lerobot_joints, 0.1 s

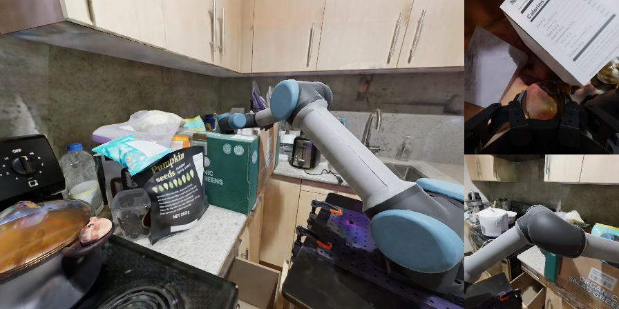R joints -208 -34 51 -92 -100 168, 715 -275 491, -31 -3 -95, 23 97 -10, 47. Camera 220 575 885, 50 -81 -31, -85 -53 1
{"j1.pos": -208.0, "j2.pos": -33.7, "j3.pos": 51.2, "j4.pos": -92.3, "j5.pos": -99.7, "j6.pos": 167.7, "grip.pos": 55}

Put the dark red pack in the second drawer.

{"j1.pos": -208.6, "j2.pos": -41.7, "j3.pos": 58.6, "j4.pos": -99.2, "j5.pos": -97.3, "j6.pos": 166.0, "grip.pos": 20}
